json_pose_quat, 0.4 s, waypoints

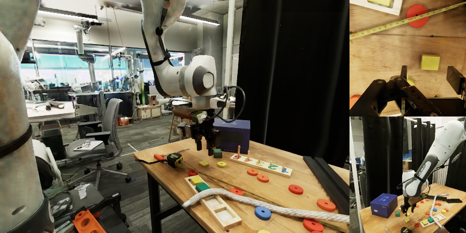R 546 75 69, 0 -2 -100, 12 99 -1, 56. Camera 54 -315 338, 65 73 -21, 75 -67 -2
{"arm": {"position": [0.546, 0.075, 0.069], "rotation": [0.002, 0.060, 0.998, -0.008], "gripper": 0.056}}

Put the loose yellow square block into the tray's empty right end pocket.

{"arm": {"position": [0.554, 0.085, 0.058], "rotation": [0.000, 0.077, 0.997, -0.001]}}
